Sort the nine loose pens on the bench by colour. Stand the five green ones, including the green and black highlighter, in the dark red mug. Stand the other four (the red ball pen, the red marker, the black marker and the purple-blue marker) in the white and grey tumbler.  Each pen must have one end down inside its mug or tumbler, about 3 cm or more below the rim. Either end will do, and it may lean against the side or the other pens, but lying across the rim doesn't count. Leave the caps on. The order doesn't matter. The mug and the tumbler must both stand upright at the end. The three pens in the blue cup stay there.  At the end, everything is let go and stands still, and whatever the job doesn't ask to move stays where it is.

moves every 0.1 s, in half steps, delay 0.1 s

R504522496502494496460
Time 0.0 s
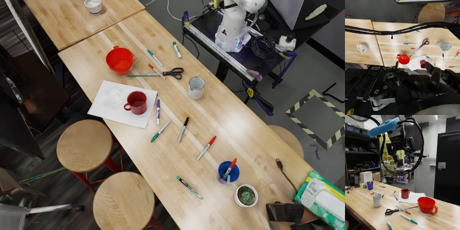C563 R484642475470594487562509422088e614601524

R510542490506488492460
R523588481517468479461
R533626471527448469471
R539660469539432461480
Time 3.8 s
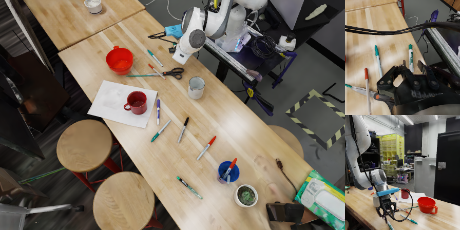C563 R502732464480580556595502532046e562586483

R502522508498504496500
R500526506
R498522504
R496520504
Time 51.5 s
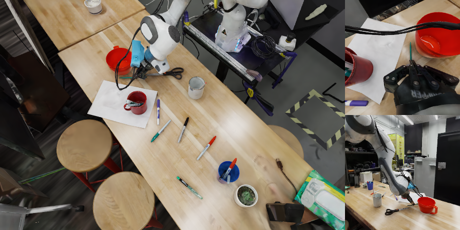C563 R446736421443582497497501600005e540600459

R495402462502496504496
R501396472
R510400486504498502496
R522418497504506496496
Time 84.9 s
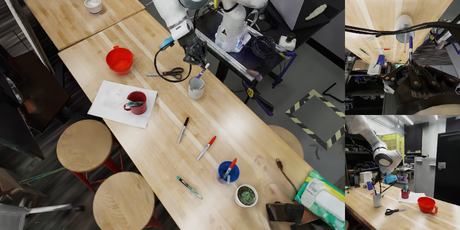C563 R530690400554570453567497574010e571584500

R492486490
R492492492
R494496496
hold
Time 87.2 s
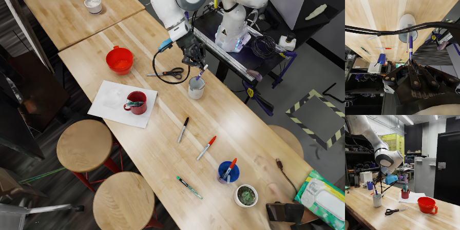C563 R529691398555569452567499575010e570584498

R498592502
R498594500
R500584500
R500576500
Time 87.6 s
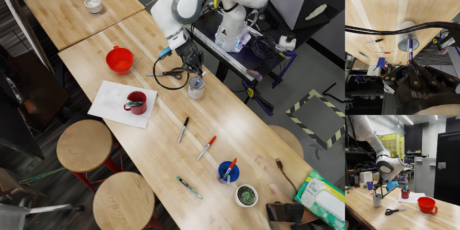C563 R528704399555568452567499575010e565585490

R500558500
R500542502
R498524502
R498512500500504506491
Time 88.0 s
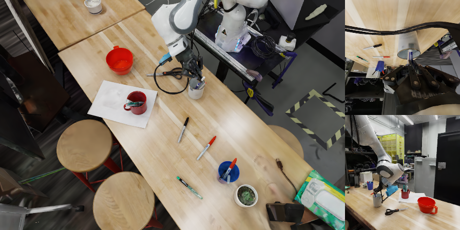C563 R528712399556568452566498575010e561586484

R498506500500504506519
R498504500500504504519
R500504500502502504518
R500506500502502504508
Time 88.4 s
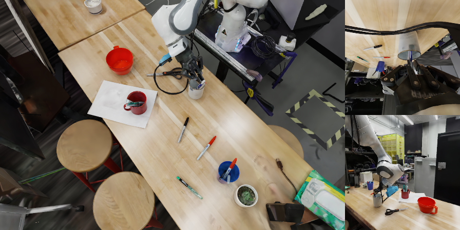C563 R528712399555568452567499574024e561586484

R502504500
R504504502
R504502504
R504500504
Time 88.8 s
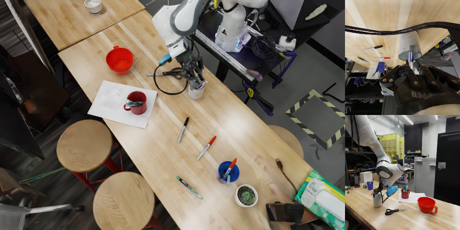C563 R528713398554569452567500574028e561586483

R502496504
R502494502
R502494500
R502494500
R502496500
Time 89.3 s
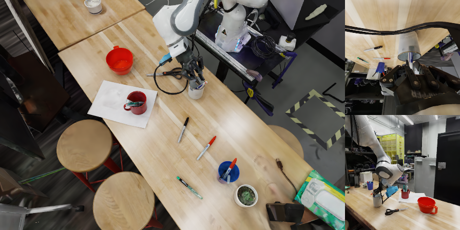C563 R528714399554569452567499574028e561586484

hold
hold
hold
hold
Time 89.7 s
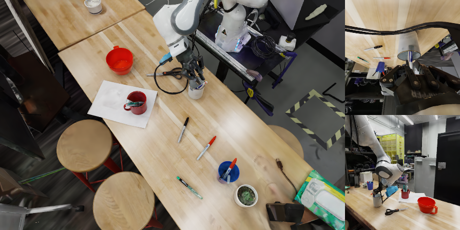C563 R528713399554569452567500574028e561585484

hold
R488488500504502500500
R478474499508504500500
R458468489520510501500
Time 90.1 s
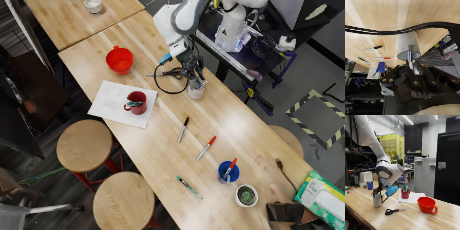C563 R528713399554569451568499573028e561585484

R441466476530514501500
R424482447548524502512
R417500421564532502512
R420528389578540505509
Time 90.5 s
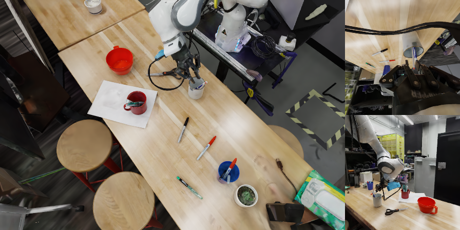C563 R521707395549576457576488564035e562586484

R422556367584544507500
R431580350588548511500
R435594340588552515500
R441600340585554519500
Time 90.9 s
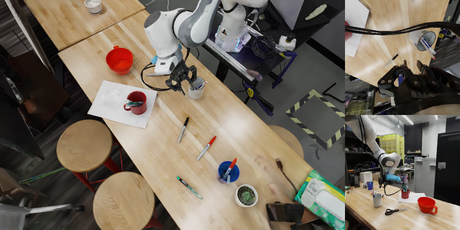C563 R513707381539589475588473539041e558588473

R447598344581556521500
R451592356575554524500
R452586368571552526500
R454580388563546528500
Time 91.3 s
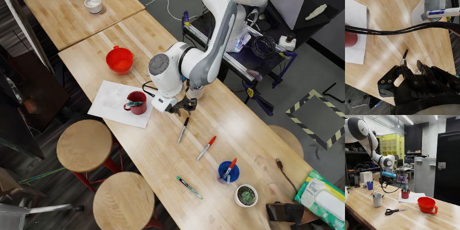C563 R509717356525597503597475496041e552604445

R455576402557540528500
R460572427547530526500
R464568445539524521500
R471564469529514517500
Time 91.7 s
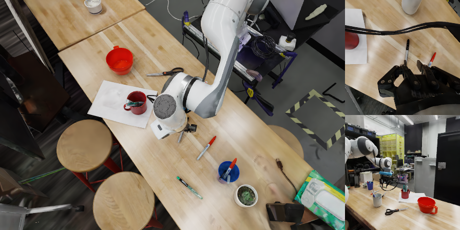C563 R506724342517596521595490471041e550623428

R476560485524508513500
R480548499518504509500
R484536507514502504500
R486526512512500502500
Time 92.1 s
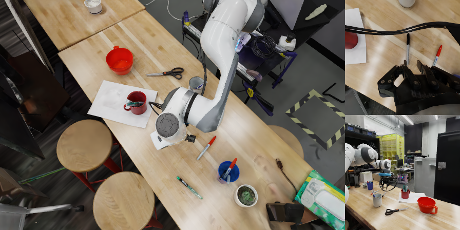C563 R505729338513595527594497465041e549635422

R488522514512498502500
R487522516512498502500
R489524516512498502500
R490526512508498500500
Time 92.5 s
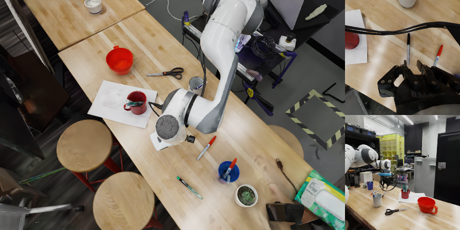C563 R505729338513595528594498465041e549637421

R492520506
R494508502
R496498500
R498490498
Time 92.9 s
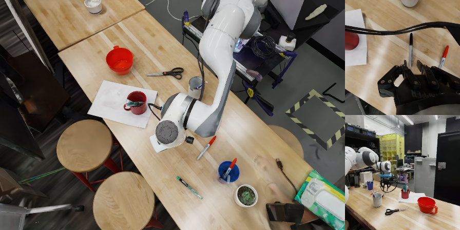C563 R503734340512594532594500465041e548641420

R500490498
R502494500
R504498502
R504500502
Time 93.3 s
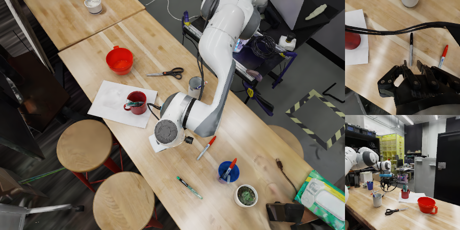C563 R503732339512594532594500465041e548641420

R504500502
R504500502
R504500502
R504500502
R504500504
R502500504
R502500504
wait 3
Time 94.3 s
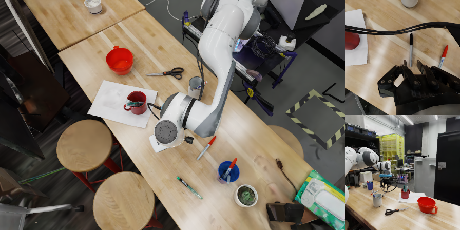C563 R503733339512594532594500465041e547641420

R500496500
hold
hold
hold
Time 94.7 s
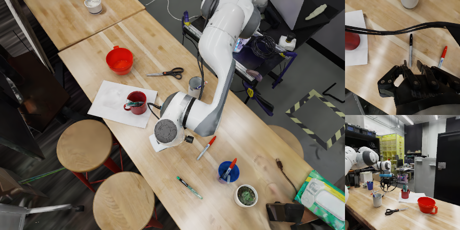C563 R503732340512594532594499466041e548640420

R500504498
R498504496
R498502496
hold
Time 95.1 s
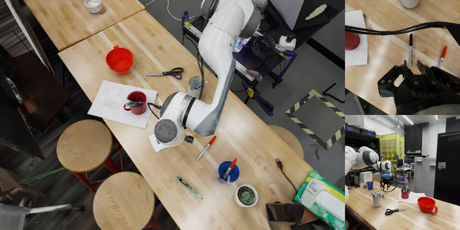C563 R503732340513594532594499466041e548640421

hold
R504510506
R510518512500502502500
R513530520
R517534527
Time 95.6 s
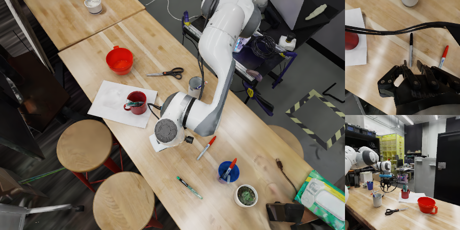C563 R503734340512594531594499465041e548639421

R515528523
R511522518
R508512512
R504506508
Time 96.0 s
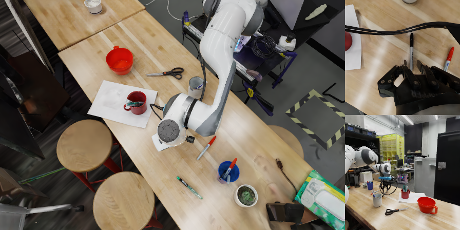C563 R505739342512594531594499465041e549638421

R502500506
R502498504
R502496502
R502496502
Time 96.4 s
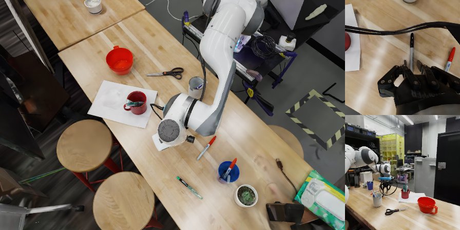C563 R505740343512594531594499465041e549637421

R502498502502502500460
R502498502502502500460
R500498502502502500464
R502498502502502500473
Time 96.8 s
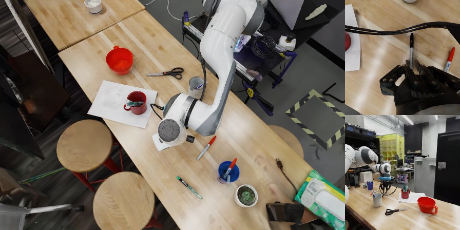C563 R505740343512594531594499465023e549637421

R502500502502502500482
R502500502502502500491
R502500502502502500491
R502500502502502500491
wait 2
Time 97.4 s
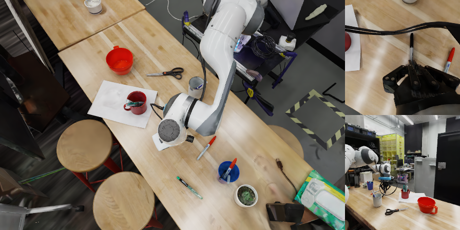C563 R505740343512594531594499465010e549637421

hold
hold
R498482500
R498464500
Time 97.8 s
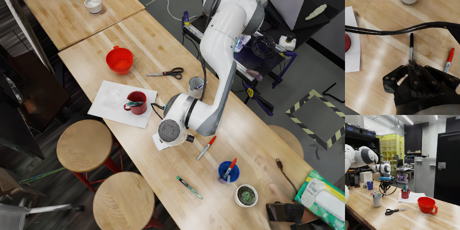C563 R506740343513594532593500464010e549637421

R498450506494496498491
R498442512488494496491
R501430532476484489491
R502424550465476483491
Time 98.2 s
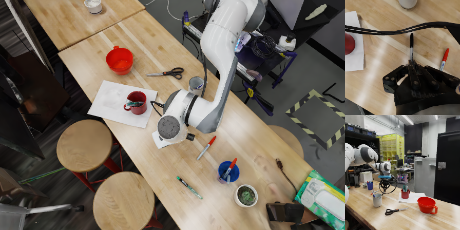C563 R506734343513595530594498465010e550632423

R508412570451466478491
R515404585443462472491
R525390601433454472491
R532380613425450474491
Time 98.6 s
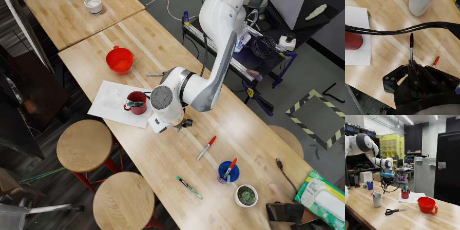C563 R503723349518598513597485481010e551614435

R540372623417448479491
R546366630410446485491
R556370638406450493491
R561374642404452497491
